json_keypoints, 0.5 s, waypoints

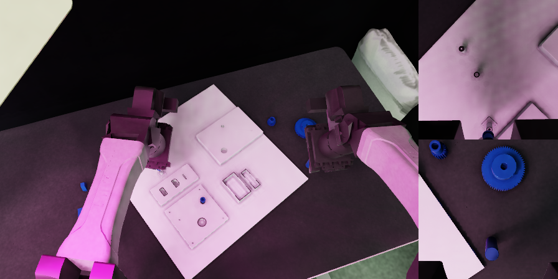R 336 -332 61, 29 -8 -95, -24 -97 0, 34. L 464 32 59, 31 -14 -94, -43 -90 0, 10. Camera 144 8 757, 45 -15 -88, -31 -95 0
{"right": {"points": [301.2, -322.5, 175.7, 342.3, -305.5, 61.0, 329.1, -357.7, 61.2]}, "left": {"points": [426.7, 48.9, 171.3, 457.5, 18.1, 58.5, 470.4, 45.4, 58.6]}}

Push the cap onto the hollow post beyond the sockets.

{"right": {"points": [303.5, -323.8, 186.1, 349.1, -308.1, 73.0, 336.2, -359.9, 73.2]}, "left": {"points": [427.3, 48.5, 168.1, 460.5, 22.4, 55.3, 469.0, 40.5, 55.4]}}
